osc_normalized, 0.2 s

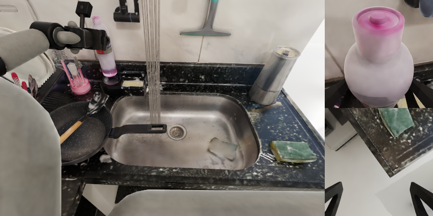R 232 -461 361, 13 15 -98, 80 -60 1, 89. L 696 306 415, 89 -20 -41, -22 -98 0, 61. Base. Camera 65 60 682, 70 0 -72, 1 -100 1

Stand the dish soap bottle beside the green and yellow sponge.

[-0.002, 0.003, -0.003, 0.005, 0.001, 0.002, -1.00, -0.050, -0.035, 0.037, -0.009, -0.001, -0.028, -0.11, 0.000, 0.000, 0.000]
